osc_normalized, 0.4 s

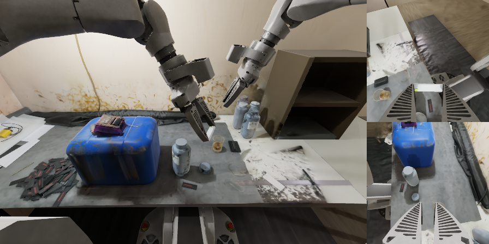R 336 -158 348, 11 37 -92, 99 -13 6, 30. L 150 -55 336, -18 -49 -85, -91 41 -5, 68. Base. Camera -235 24 615, 84 0 -54, 0 -100 0

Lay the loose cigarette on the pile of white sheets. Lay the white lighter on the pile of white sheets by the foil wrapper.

[0.001, -0.370, -0.459, -0.175, 0.035, 0.099, 0.47, 0.000, 0.000, 0.000, 0.000, 0.000, 0.000, -0.08, 0.000, 0.000, 0.000]
